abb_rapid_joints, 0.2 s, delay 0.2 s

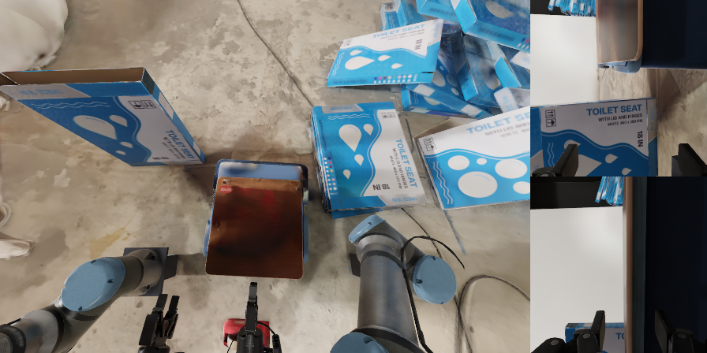R joints 45 -133 -93 -135 47 -89, -37 34 297, 100 -5 0, 0 0 -100, 49. L joints -219 -92 -137 -107 140 -71, -46 273 331, 96 -6 -27, -27 2 -96, 88. Camera 95 -2 968, 33 -1 -94, -1 -100 0
T_ROB_R: MoveAbsJ [45.5,-132.8,-93.2,-135.3,46.9,-89.1], vmax, fine, tool0;
T_ROB_R: g_MoveTo 49.0;
T_ROB_L: MoveAbsJ [-219.5,-92.4,-136.6,-106.9,140.2,-70.6], vmax, fine, tool0;
T_ROB_L: g_MoveTo 87.6;

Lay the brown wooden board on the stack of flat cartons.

T_ROB_R: MoveAbsJ [43.8,-131.7,-95.3,-134.5,45.5,-89.0], vmax, fine, tool0;
T_ROB_R: g_MoveTo 33.7;
T_ROB_L: g_MoveTo 87.5;
